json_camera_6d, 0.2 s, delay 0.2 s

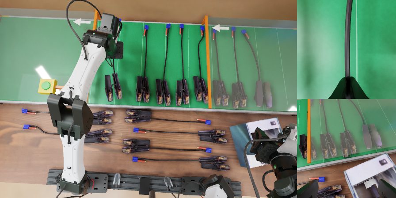R 364 107 575, 17 -56 81, 97 23 -5, 67. L -153 -203 834, -3 -9 100, 100 5 4, 6. Camera 858, 2 -25 -97
{"right": {"position": [0.364, 0.107, 0.575], "rotation": [0.162, -0.794, -0.586, 0.972, 0.232, -0.045], "gripper": 0.067}, "left": {"position": [-0.153, -0.203, 0.834], "rotation": [0.050, -0.995, -0.092, 0.998, 0.046, 0.039], "gripper": 0.006}}

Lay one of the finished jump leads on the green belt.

{"right": {"position": [0.364, 0.107, 0.575], "rotation": [0.162, -0.793, -0.587, 0.972, 0.231, -0.045], "gripper": 0.067}, "left": {"position": [-0.137, -0.207, 0.861], "rotation": [0.104, -0.990, -0.096, 0.994, 0.105, -0.003], "gripper": 0.000}}
